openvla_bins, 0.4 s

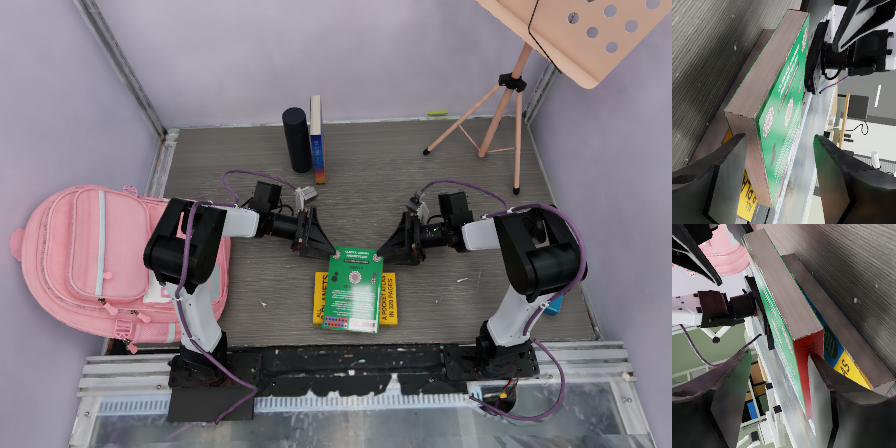R 118 74 978, -92 14 37, 39 48 78, 43. L -18 65 986, 96 22 19, 26 -33 -91, 45. Camera 964, -4 -51 -86

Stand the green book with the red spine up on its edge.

120 96 105 190 108 116 127 117 101 105 190 135 114 130
